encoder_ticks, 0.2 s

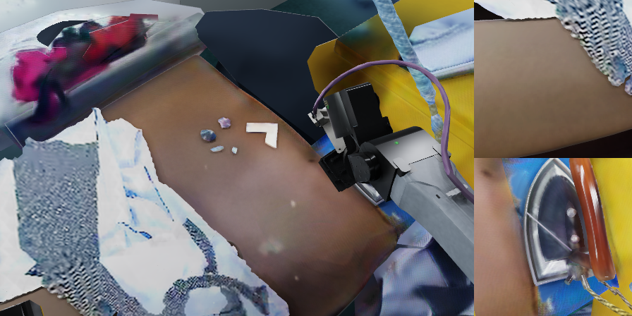R joints 0 91 80 -47 25 -17, 396 -301 207, 49 -43 -76, 2 -86 50, 69. L joints 14 77 98 -84 7 12, 272 277 306, 47 -1 -88, 0 -100 1, 93. Camera 76 50 805, 53 -21 -82, -36 -93 0
2049,3082,2963,1514,2338,1855,69,2205,2924,3167,1090,2127,2184,93

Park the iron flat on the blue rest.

2050,3087,2964,1466,2340,1855,70,2205,2924,3167,1090,2127,2184,93
